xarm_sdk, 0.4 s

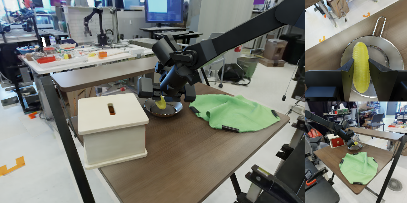R 639 56 47, 63 -13 -76, -41 -89 -19, 22. Camera 213 429 335, 69 -55 -46, -61 -79 3
arm.set_servo_cartesian([638.9, 56.4, 47.3, -166.3, -38.3, -33.5])
arm.set_gripper_position(218)

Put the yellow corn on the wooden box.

arm.set_servo_cartesian([617.1, 44.2, 128.2, -166.1, -38.5, -33.5])
arm.set_gripper_position(144)
